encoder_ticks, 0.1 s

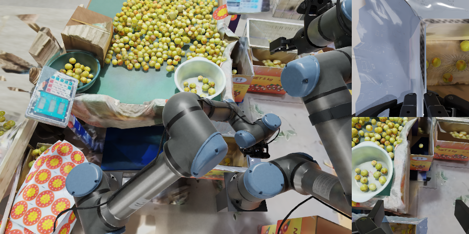R joints -72 -53 -111 -76 81 14, 374 -368 835, 52 1 -86, 0 -100 0, 88. L joints -151 -143 -79 -53 85 122, 208 -383 282, -12 5 -99, 7 100 5, 6. Camera -172 15 1333, 50 -2 -87, 0 -100 2
1226,1446,781,1185,2973,2211,88,331,419,1145,1442,3020,3440,6

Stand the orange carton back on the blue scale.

1226,1446,781,1185,2973,2211,88,336,429,1134,1442,3020,3444,0
